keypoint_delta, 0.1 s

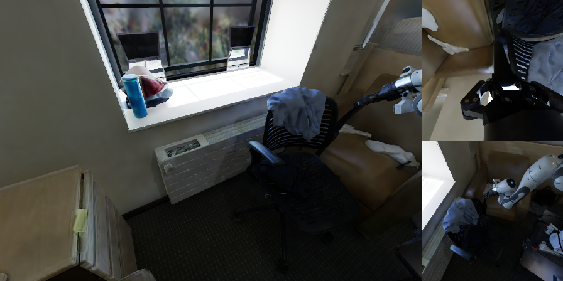R 755 403 758, -16 78 61, -97 0 -26, 54. Camera 488, 1 65 76, 100 -1 0

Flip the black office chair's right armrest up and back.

R492482526456491500532490520
